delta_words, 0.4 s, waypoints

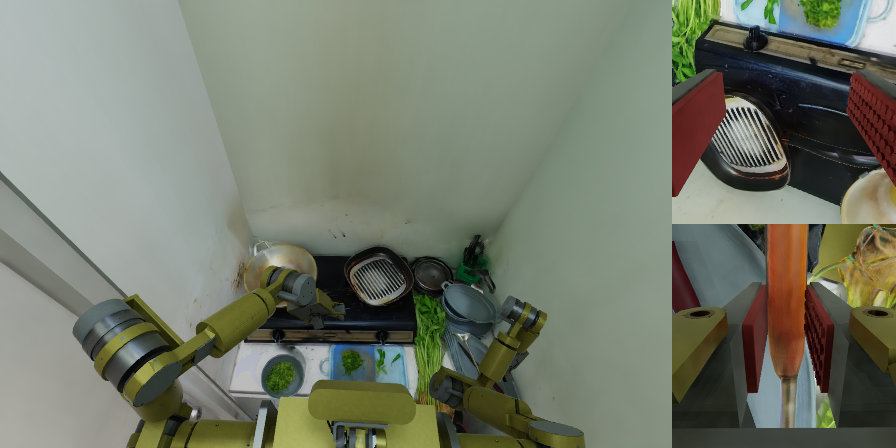R 516 1217 316, -16 96 -21, -95 -20 -22, 17. L -19 941 424, 35 92 16, -93 37 -9, 60. Camera 1361, 0 76 65, 100 0 0

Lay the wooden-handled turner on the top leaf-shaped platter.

R right 4 down 22 near 11 cw 6 close 17 L right 2 down 1 near 1 tipright 1 open 2
